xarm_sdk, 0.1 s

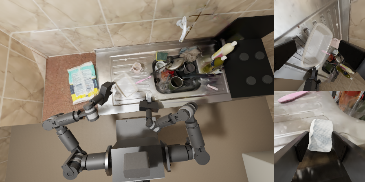R 403 -138 17, 68 -13 -72, -19 -98 0, 42. L 494 160 164, 52 -32 -79, 67 -41 61, 86. Camera 263 -20 1090, 20 -2 -98, -9 -100 0
right.set_servo_cartesian([403.3, -138.1, 17.4, -179.8, -44.0, -10.9])
right.set_gripper_position(420)
left.set_servo_cartesian([494.4, 159.6, 163.8, 142.3, 0.1, 58.4])
left.set_gripper_position(850)

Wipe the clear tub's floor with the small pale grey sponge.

right.set_servo_cartesian([403.4, -138.5, 30.2, -180.3, -44.0, -8.6])
right.set_gripper_position(311)
left.set_servo_cartesian([494.2, 159.6, 163.7, 142.3, 0.2, 58.4])
left.set_gripper_position(445)
